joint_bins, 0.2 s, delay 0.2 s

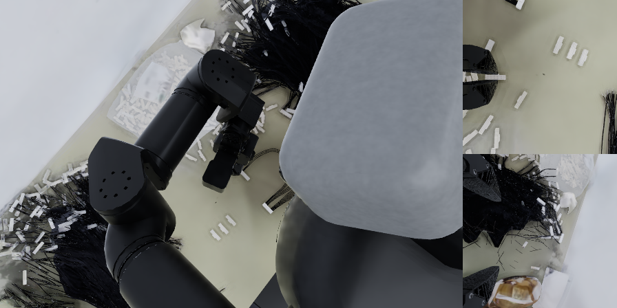R joints 27 -24 -46 -146 33 71 97, 264 -447 245, 52 20 -83, 37 -93 0, 92. L joints -63 1 -102 -72 -50 -84 -67, 227 27 14, -7 30 -95, 97 24 1, 6. Camera 145 116 937, 11 -13 -99, -78 -62 0

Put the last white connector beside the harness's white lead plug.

128 128 128 128 128 128 128 255 126 129 127 126 132 128 126 0
